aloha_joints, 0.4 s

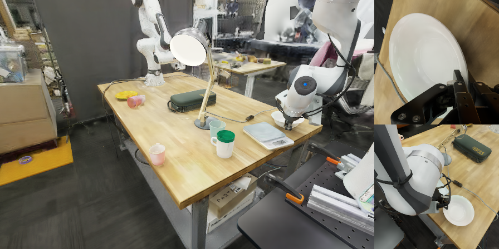R joints -32 37 -3 -131 -148 153 81, 397 -324 40, 30 -55 -78, -40 67 -63, 7. Camera 11 560 508, 72 -50 -49, -58 -82 -2
[-0.558, 0.648, -0.057, -2.287, -2.585, 2.667, 1.409, 0.08]

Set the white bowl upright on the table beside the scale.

[-0.583, 0.656, -0.043, -2.280, -2.601, 2.683, 1.419, 0.00]
